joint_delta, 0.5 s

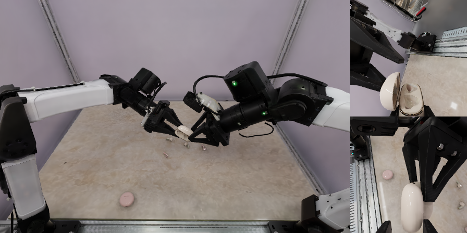R joints 60 74 76 -42 -12 -8, 159 -60 301, 19 75 -63, 96 -28 -4, 32. L joints -45 107 95 -42 67 109, 195 -16 278, -50 -81 -32, -33 51 -80, 23. Camera -179 -11 642, 77 1 -64, 1 -100 -1

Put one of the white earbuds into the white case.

R382519589392374375499 L501499459566513426494
